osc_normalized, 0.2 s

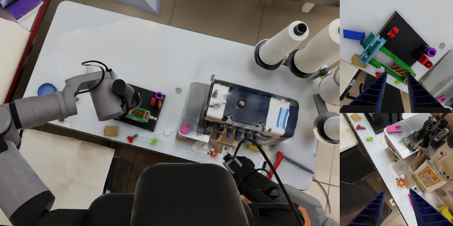R 163 -187 112, 47 48 -74, 71 -71 0, 49. L 353 137 138, 13 -11 -99, 39 -91 15, 41. Camera 145 -1 1159, 18 0 -98, 0 -100 0

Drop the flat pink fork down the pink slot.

[-0.029, -0.070, -0.007, 0.013, -0.020, -0.032, 0.02, -0.014, -0.035, -0.004, 0.010, -0.022, -0.041, 0.23]
